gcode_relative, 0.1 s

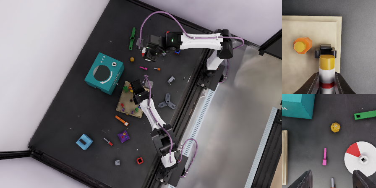R 372 -180 199, 48 6 -87, 14 -99 0, 40. L 289 10 51, 3 -28 -96, -99 -15 2, 14. Camera 192 275 1369, 9 -20 -98, -90 -43 0

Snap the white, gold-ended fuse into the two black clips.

T1 G91 G1 X0.0 Y0.0 Z0.0 A0.0 B0.0 C0.0 S39.9
T2 G91 G1 X0.0 Y0.0 Z0.0 A0.0 B0.0 C0.0 S0.0
